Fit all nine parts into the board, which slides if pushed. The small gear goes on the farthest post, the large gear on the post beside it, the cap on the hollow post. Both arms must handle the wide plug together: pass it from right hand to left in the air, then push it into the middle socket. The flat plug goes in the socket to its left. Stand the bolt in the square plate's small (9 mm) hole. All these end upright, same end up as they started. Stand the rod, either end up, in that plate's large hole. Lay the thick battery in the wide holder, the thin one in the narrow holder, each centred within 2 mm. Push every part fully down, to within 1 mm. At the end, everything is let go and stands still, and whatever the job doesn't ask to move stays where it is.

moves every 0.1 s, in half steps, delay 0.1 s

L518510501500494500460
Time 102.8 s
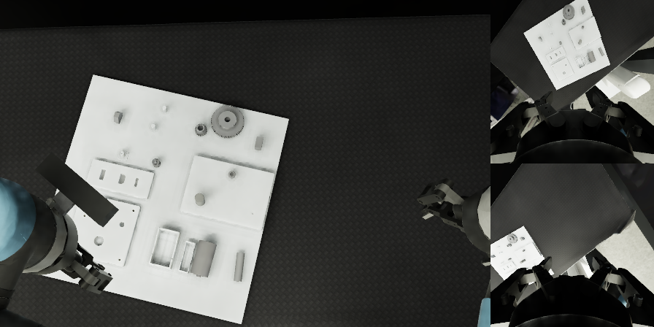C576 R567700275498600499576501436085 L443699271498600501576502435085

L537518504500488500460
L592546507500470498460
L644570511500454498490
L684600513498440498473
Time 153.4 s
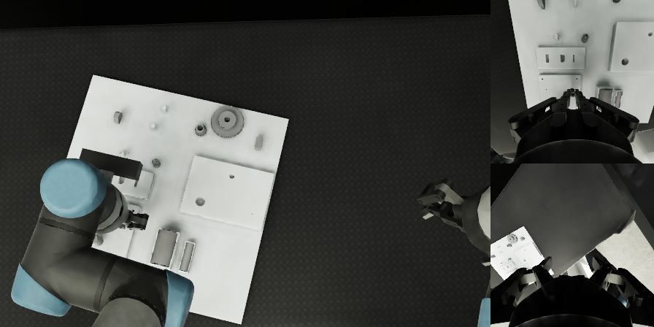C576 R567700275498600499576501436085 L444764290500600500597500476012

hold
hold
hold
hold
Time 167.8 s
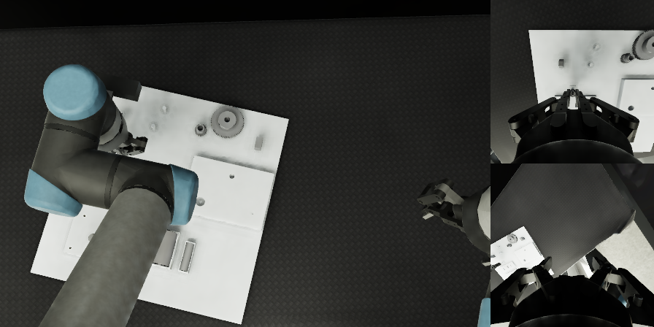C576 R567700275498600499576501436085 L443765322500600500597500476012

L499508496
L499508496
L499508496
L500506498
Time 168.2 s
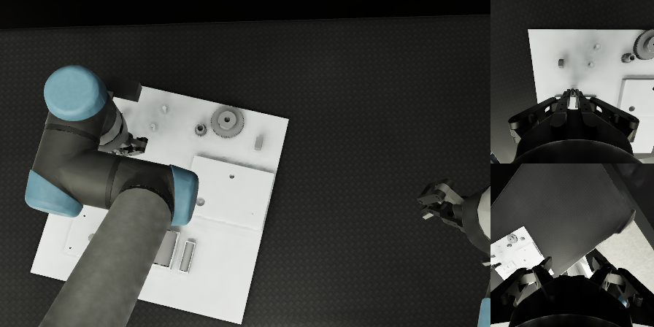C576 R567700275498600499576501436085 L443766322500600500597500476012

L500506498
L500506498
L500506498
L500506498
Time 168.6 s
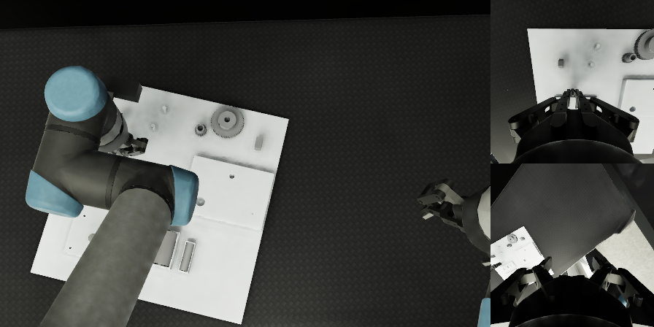C576 R567700275498600499576501436085 L443767322500600500597500476012

L500506498
L500506498
L500506500
L500506500
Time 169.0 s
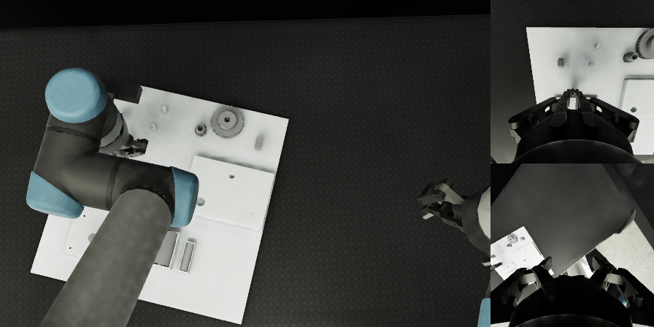C576 R567700275498600499576501436085 L443768322500600500597500476012

L500506500
L500504500
hold
hold
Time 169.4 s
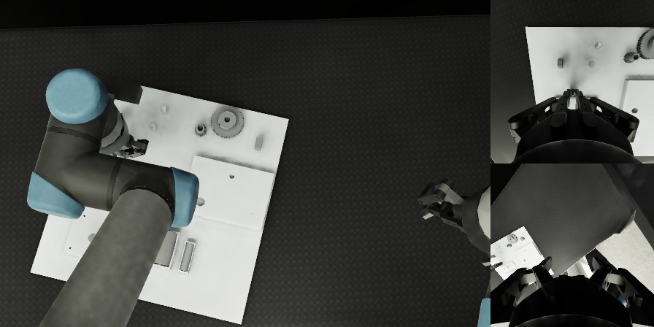C576 R567700275498600499576501436085 L443768322500600500597500476012

hold
L500502500500500500514
L500502500500500500507
L500500500500500500507
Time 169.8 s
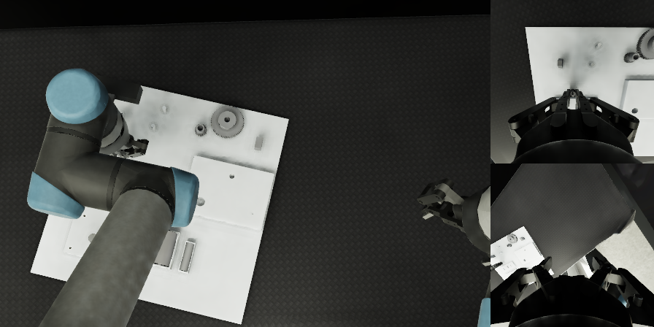C576 R567700275498600499576501436085 L443768322500600500597500476012

L500500498500500500507
hold
hold
hold
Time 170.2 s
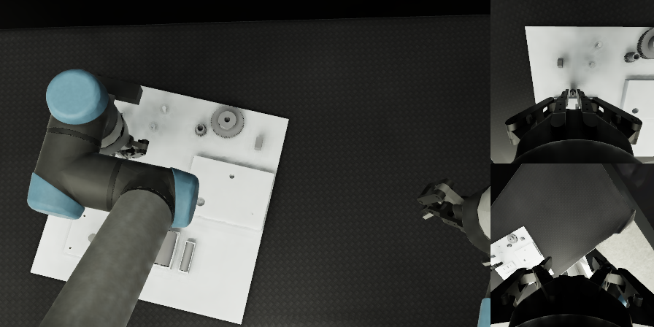C576 R567700275498600499576501436085 L443768322500600500597500476019

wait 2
L500482502
L500466502
L500450502
L500438502
L499448516
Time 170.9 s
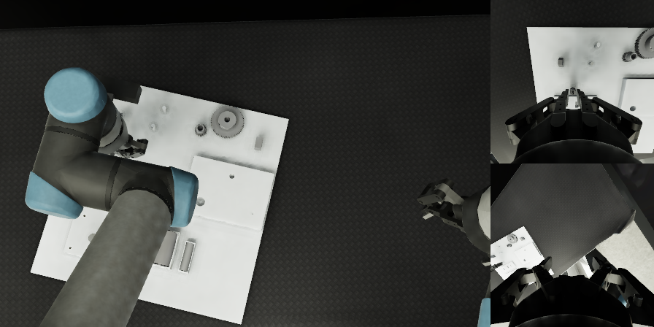C576 R567700275498600499576501436085 L443766321500600500597500476019

L497460531500504500500
L492478574500508500500
L486490612502512500500
L486508616500512500500
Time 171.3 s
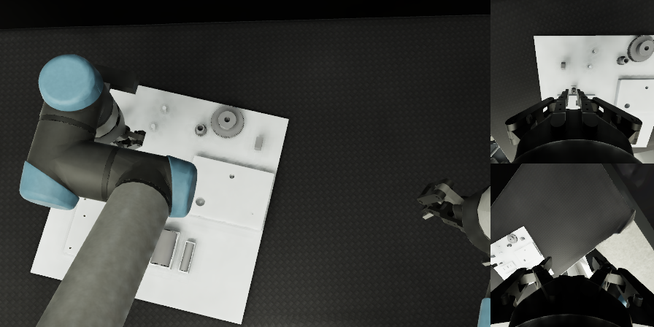C576 R567700275498600499576501436085 L442761324500600500597500475019

L487520605500510500500
L490524575500508500500
L493522546
L496516525
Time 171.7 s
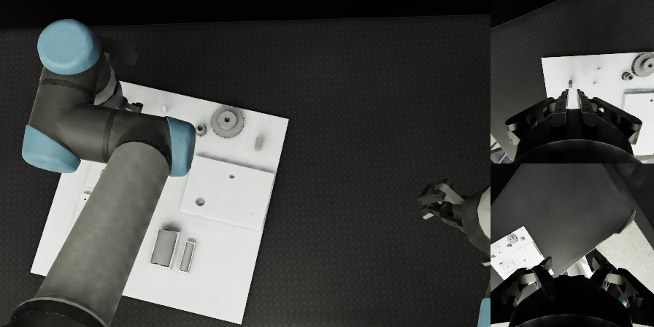C576 R567700275498600499576501436085 L441762337500600500596500470019

L498510514
L497506509
L499502506
L499502504
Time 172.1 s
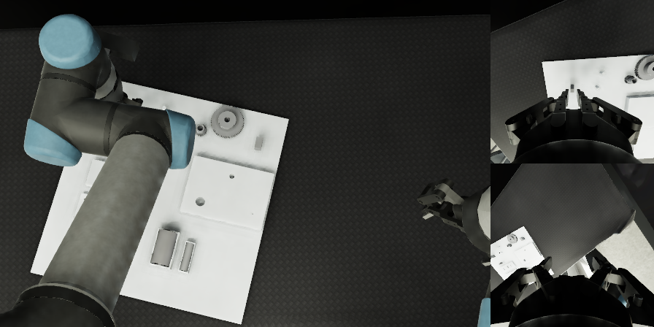C576 R567700275498600499576501436085 L440764339500600500595500469019

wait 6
L500502498
L500504498
L500506498
L500508498
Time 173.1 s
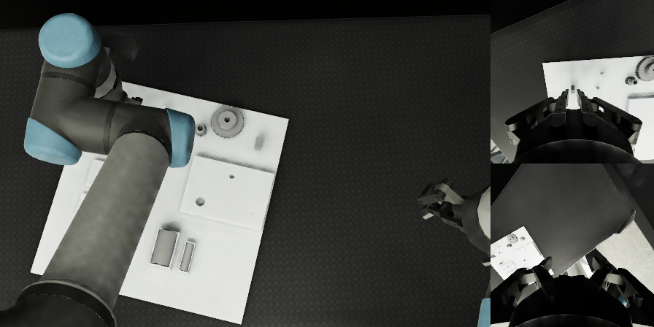C576 R567700275498600499576501436085 L440764340500600500595500469019

L500508498
L500510498
L500510498
L500512498
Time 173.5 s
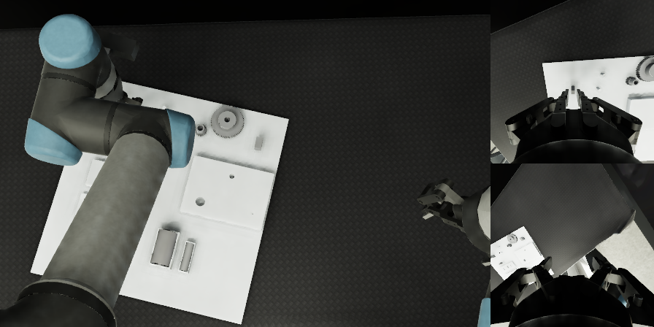C576 R567700275498600499576501436085 L440765340500600500595500469019

L500512498
L500512498
L500512498
L499512496
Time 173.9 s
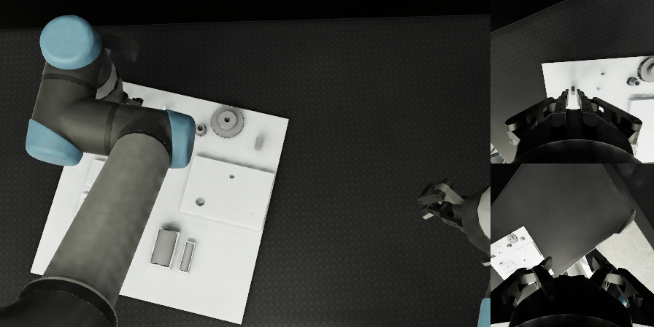C576 R567700275498600499576501436085 L440766340500600500595500469019

L499510496
L499510496
L499510496
L500510498
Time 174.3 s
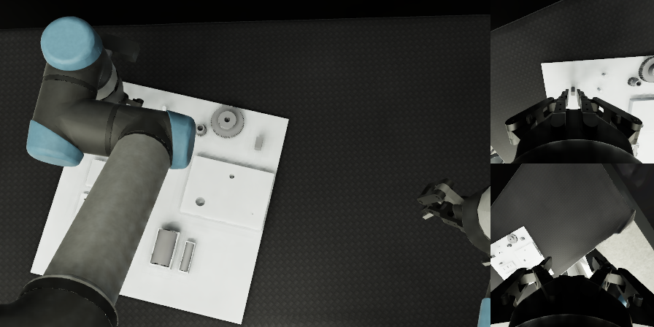C576 R567700275498600499576501436085 L440767340500600500595500469019

L500512498
L500512498
L499512496
L499512496
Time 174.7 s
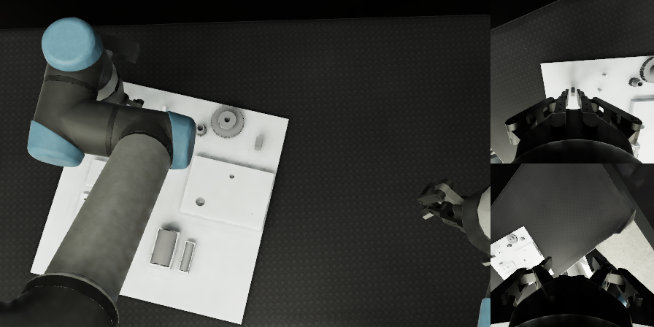C576 R567700275498600499576501436085 L440767340500600500595500469019

L499510496
L499510496
L500510498
L500510498
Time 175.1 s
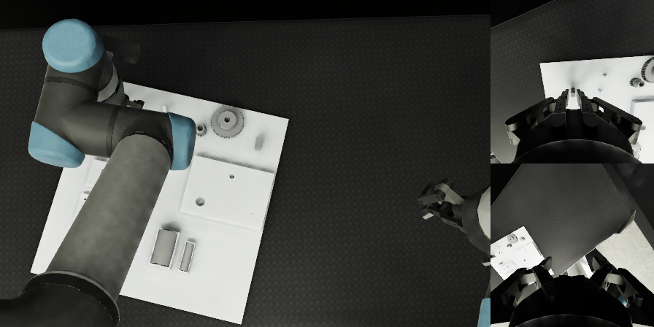C576 R567700275498600499576501436085 L440768340500600500595500469019

L500508498
L500506498
L499506496
L499504496
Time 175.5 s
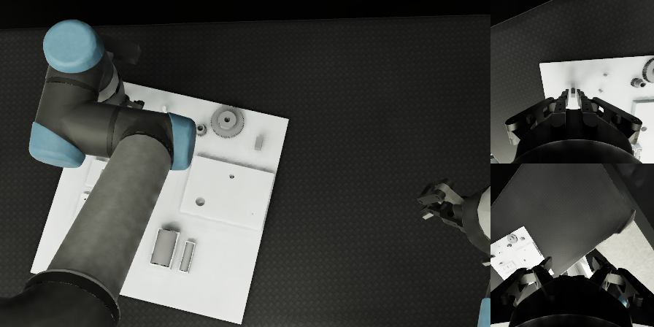C576 R567700275498600499576501436085 L440769340500600500595500469019

L499504496
hold
hold
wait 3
L500500502500500500481
